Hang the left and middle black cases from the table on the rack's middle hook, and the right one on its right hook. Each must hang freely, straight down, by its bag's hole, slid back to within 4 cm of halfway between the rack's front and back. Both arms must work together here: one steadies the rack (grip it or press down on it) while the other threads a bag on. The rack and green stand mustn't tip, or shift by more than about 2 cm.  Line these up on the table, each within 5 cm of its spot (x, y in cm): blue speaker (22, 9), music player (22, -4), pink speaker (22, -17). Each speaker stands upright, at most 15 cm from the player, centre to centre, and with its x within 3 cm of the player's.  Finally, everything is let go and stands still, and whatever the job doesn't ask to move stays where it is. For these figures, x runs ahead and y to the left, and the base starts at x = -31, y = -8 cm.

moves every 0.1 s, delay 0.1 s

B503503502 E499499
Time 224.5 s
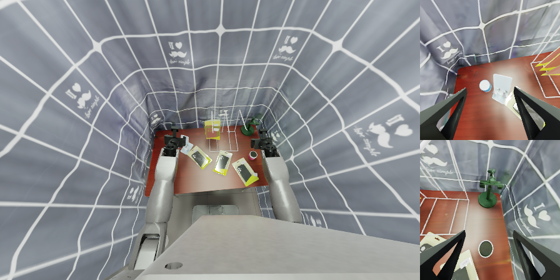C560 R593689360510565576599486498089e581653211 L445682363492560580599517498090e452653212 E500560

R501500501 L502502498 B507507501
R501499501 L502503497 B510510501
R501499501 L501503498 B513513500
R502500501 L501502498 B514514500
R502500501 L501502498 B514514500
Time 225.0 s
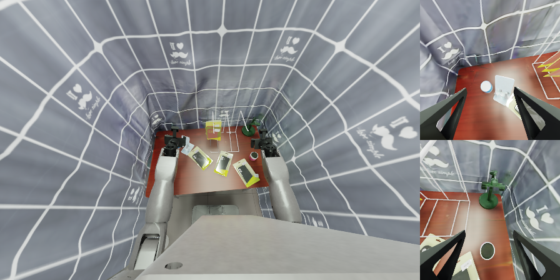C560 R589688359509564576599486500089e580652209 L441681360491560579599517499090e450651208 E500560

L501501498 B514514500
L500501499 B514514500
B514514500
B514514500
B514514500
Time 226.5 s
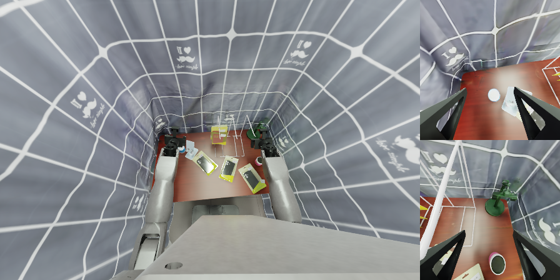C560 R588688358510564576599486499089e577653206 L440682361491560580599517498090e448653209 E500560

hold
R491502488
R482504476
R476507467
R479510475
R477511481498498501500
R475508484498497500500
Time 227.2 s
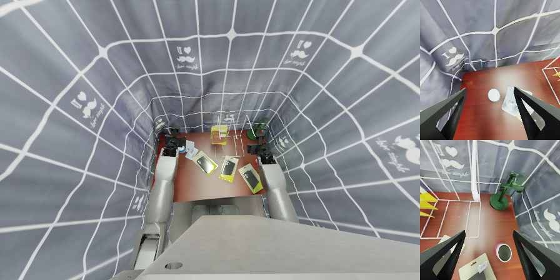C560 R580692348509566575599487500089e574653199 L440682360491560580599517498090e448653209 E500560

R471506483498496499500
R468511484497494500500
R466517485495494500500
R466515489495493500500
R479510494497496500500
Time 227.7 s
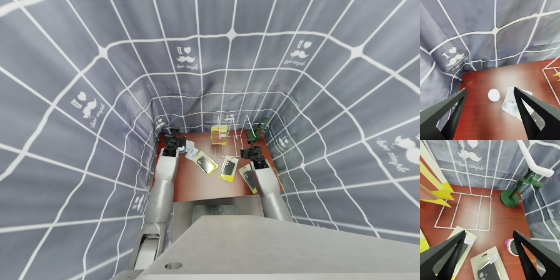C560 R563696342502569572598486511089e572652195 L440682360491560580599517498090e448653209 E500560

R479509495497496500500
R475512494496495499500
R464515492495492500500
R475510495497495500500
R481509497497496499500
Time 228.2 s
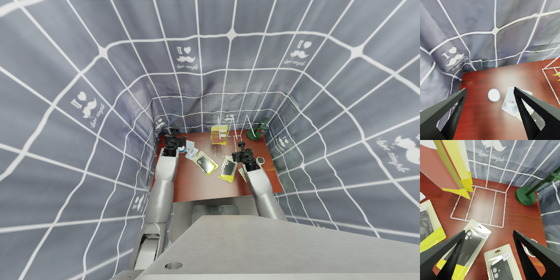C560 R550701338495573568597487521089e571652195 L440682360491560580599517498090e448653209 E500560

R476511497496495499500
R465514496495492500500
R476509498497495500500
R481509499498496499500
R476512499497495499500
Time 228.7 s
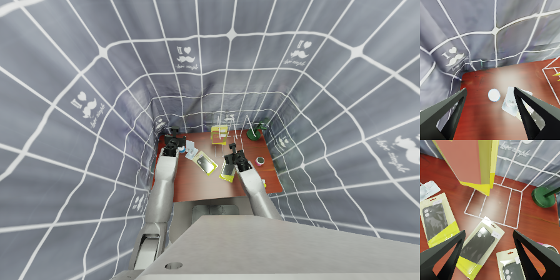C560 R539707336490577563595488530089e570653198 L440682360491560580599517498090e448653209 E500560

R465516497495493500500
R477510499497495500500
R479509502498496500500
R475513501497495499500
R465517500496493500500
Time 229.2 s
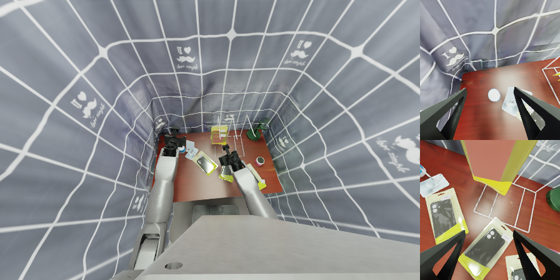C560 R528713335486580558592489538089e568653202 L440682360491560580599517498090e448653209 E500560

R475510500497495501500
R478509503497496500500
R475514504497495499500
R467518504496493499500
R476510503497495500500
